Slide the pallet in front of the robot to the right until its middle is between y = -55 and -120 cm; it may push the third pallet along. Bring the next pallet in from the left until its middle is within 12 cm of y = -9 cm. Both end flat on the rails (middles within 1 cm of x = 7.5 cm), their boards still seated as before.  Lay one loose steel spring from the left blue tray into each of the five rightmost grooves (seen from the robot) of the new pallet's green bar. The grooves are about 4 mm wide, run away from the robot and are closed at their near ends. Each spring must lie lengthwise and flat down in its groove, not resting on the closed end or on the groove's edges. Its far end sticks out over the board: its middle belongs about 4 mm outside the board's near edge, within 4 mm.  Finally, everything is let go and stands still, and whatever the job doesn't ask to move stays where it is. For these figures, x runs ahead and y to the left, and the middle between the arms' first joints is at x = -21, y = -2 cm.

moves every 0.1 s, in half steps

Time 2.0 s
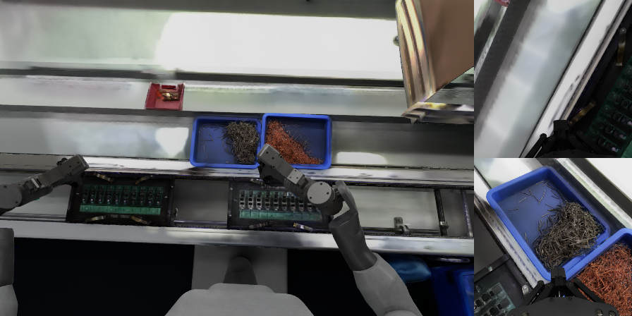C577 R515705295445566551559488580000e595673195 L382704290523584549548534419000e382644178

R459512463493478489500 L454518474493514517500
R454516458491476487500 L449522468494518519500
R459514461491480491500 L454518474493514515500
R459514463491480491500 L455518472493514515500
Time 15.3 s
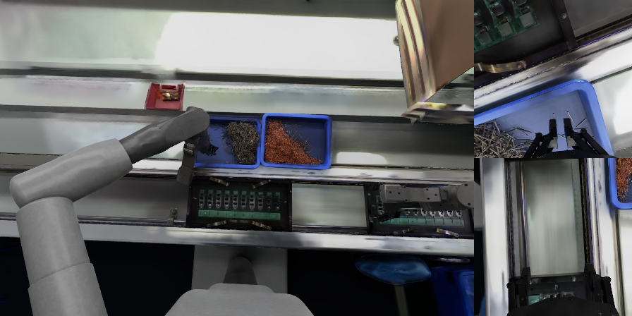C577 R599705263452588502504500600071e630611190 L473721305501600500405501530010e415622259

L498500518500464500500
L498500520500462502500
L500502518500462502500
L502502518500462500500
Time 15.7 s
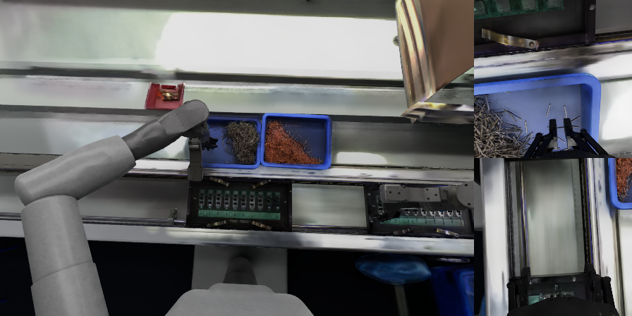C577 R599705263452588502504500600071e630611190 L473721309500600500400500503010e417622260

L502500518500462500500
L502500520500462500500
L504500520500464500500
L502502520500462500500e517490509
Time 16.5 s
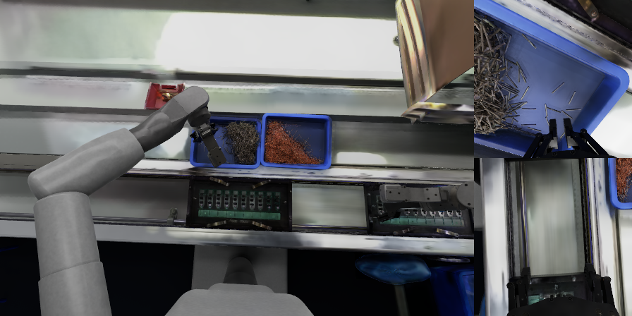C577 R599705263452588502504500600071e630611190 L473721317500600500414500450010e422622262

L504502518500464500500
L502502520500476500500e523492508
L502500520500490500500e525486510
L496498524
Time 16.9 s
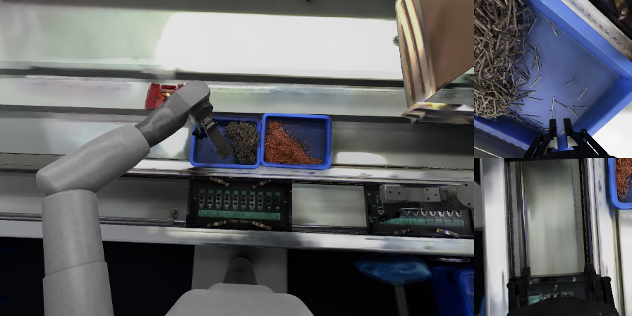C577 R599705263452588502504500600071e630611190 L473721321500600500421500438010e426622264

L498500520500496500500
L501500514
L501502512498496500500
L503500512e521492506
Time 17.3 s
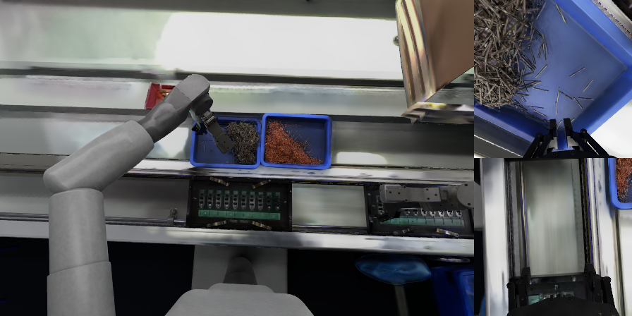C577 R599705263452588502504500600071e630611190 L474721324500600500423500436010e429622264

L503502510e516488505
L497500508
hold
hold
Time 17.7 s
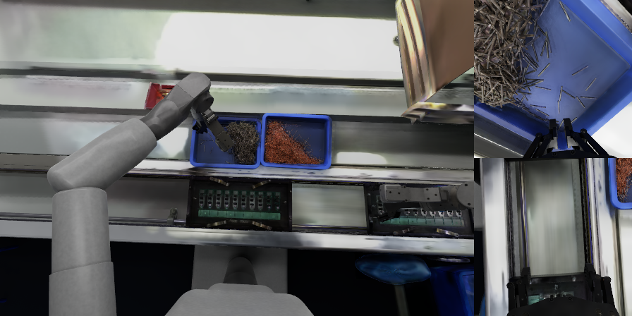C577 R599705263452588502504500600071e630611190 L474721325500600500423500436010e431621265

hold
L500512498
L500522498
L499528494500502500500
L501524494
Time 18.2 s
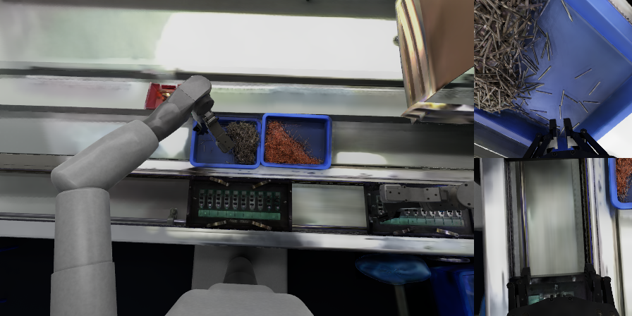C577 R599705263452588502504500600071e630611190 L474725325500600500423500436010e432623265

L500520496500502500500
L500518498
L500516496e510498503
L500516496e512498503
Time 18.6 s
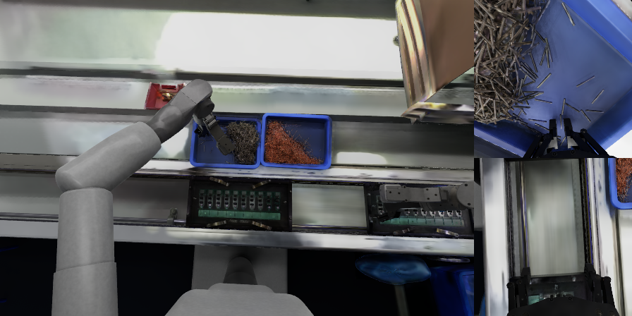C577 R599705263452588502504500600071e630611190 L474728325501600500422501437010e433624265

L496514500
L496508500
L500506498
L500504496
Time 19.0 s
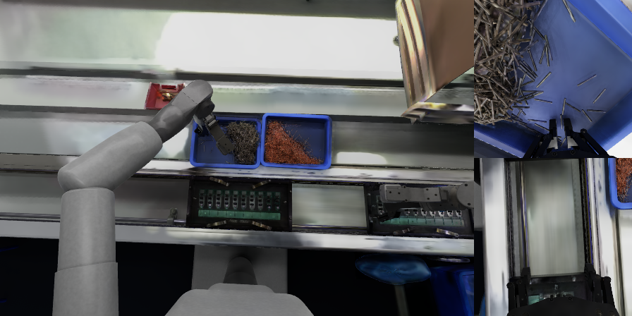C577 R599705263452588502504500600071e630611190 L474729325500600501422501437010e434624265

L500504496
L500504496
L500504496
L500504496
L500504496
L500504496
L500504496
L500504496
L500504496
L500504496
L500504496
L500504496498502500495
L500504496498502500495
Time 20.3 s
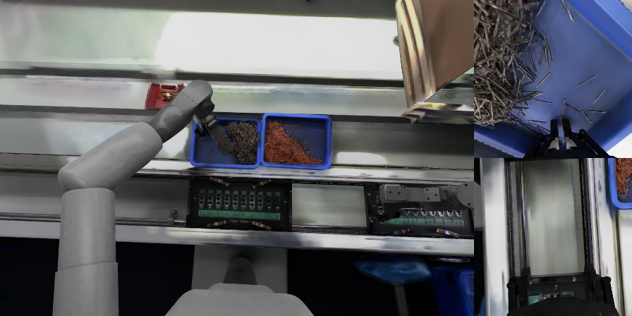C577 R599705263452588502504500600071e630611190 L474729325500600500422500437005e434624265

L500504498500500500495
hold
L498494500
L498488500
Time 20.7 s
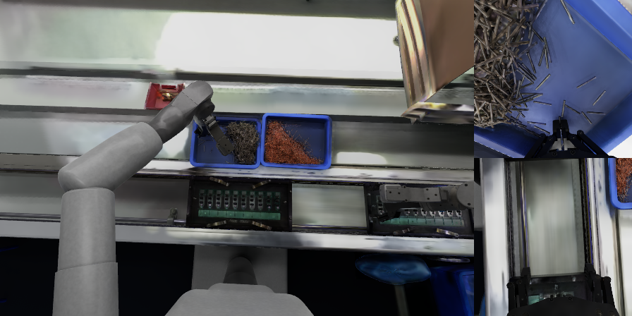C577 R599705263452588502504500600071e630611190 L474729324500600500422500437002e434624265

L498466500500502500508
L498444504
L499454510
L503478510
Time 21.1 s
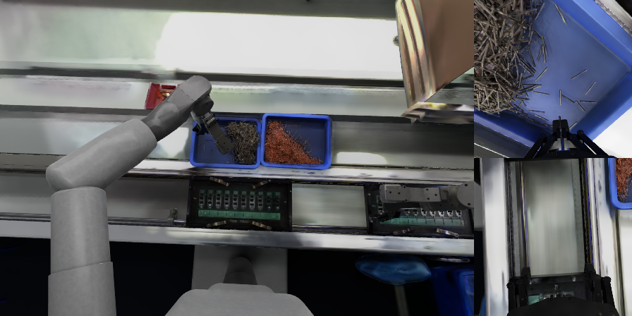C577 R599705263452588502504500600071e630611190 L474723324500600500421500438002e432620265

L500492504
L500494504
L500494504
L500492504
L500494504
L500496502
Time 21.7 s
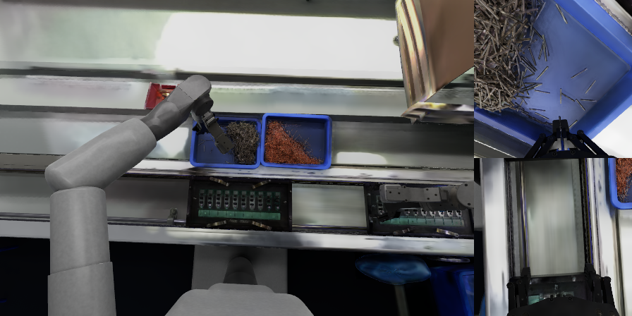C577 R599705263452588502504500600071e630611190 L474722325500600500422500438002e431619265

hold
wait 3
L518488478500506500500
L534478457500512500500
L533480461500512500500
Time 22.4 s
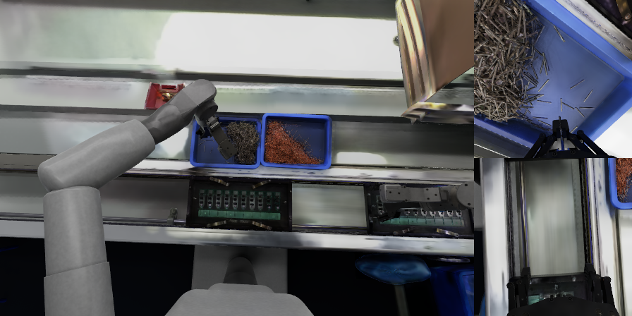C577 R599705263452588502504500600071e630611190 L478720320500600500419500442002e430617265

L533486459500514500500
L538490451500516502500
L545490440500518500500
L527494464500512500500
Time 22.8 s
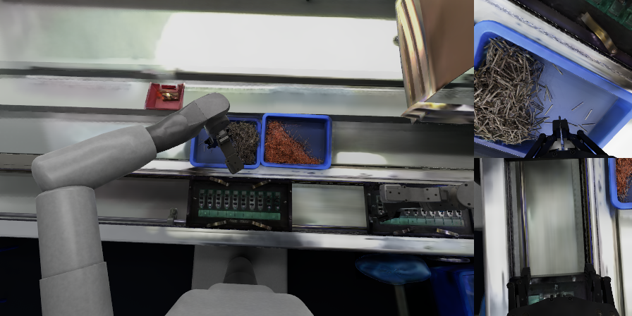C577 R599705263452588502504500600071e630611190 L485717310500600500413500450002e429613265

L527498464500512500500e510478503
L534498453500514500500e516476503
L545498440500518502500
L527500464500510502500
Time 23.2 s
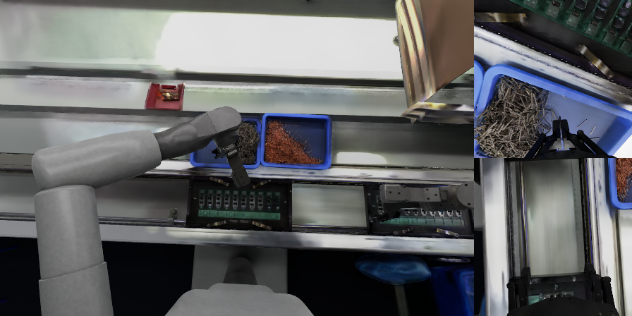C577 R599705263452588502504500600071e630611190 L492717301500600500409500458002e431610265

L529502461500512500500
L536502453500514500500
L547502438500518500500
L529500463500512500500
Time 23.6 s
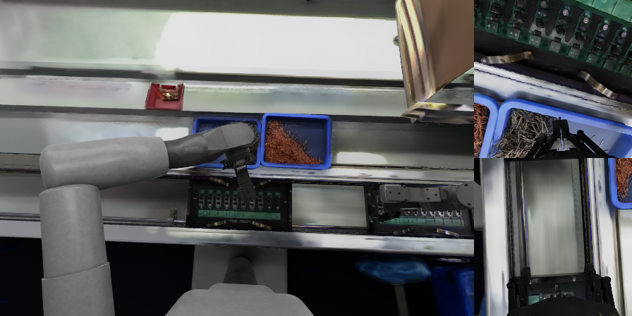C577 R599705263452588502504500600071e630611190 L498717292500600500406500466002e434609266

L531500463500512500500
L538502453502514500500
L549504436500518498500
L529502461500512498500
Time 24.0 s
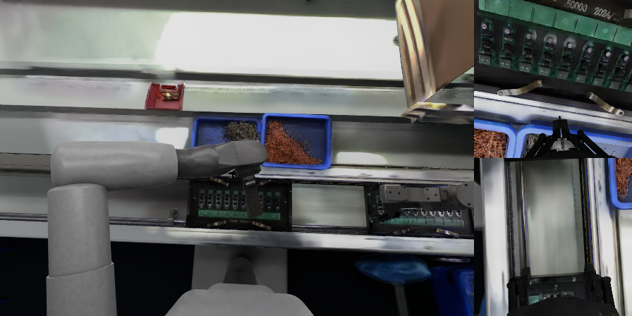C577 R599705263452588502504500600071e630611190 L505717283500600500403500475002e438609266

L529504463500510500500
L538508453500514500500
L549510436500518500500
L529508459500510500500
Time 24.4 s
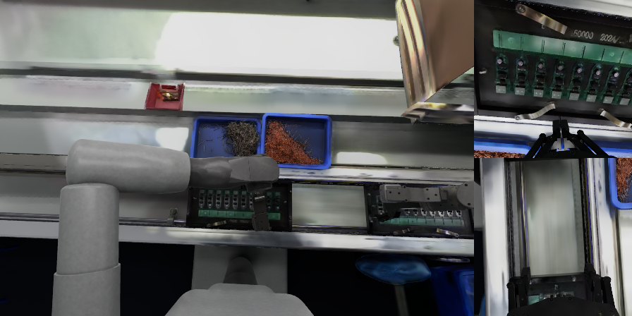C577 R599705263452588502504500600071e630611190 L512718274500600500401500483002e443610267

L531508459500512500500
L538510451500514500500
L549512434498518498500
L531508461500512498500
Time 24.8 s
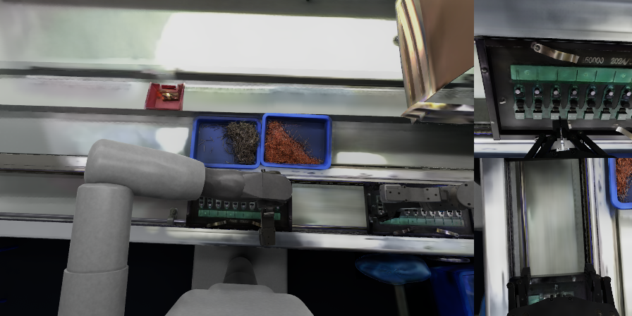C577 R599705263452588502504500600071e630611190 L519720265500600500400500493002e450612267

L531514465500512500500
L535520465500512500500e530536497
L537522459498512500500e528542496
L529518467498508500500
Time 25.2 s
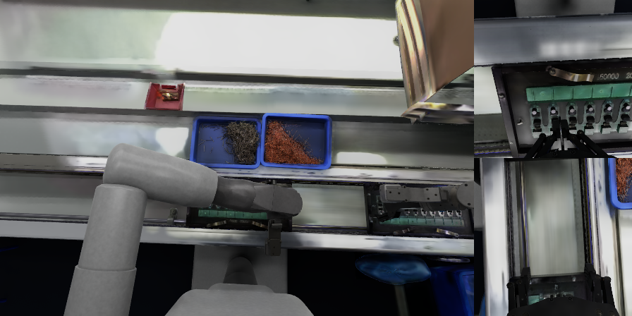C577 R599705263452588502504500600071e630611190 L525723258500600500400500501002e455617266

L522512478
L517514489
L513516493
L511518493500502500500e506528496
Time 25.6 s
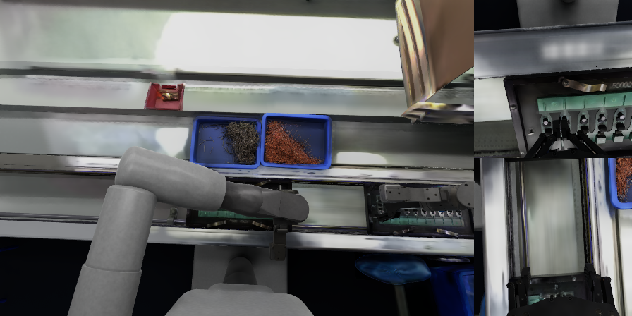C577 R599705263452588502504500600071e630611190 L528725256500600500400500502002e458619266

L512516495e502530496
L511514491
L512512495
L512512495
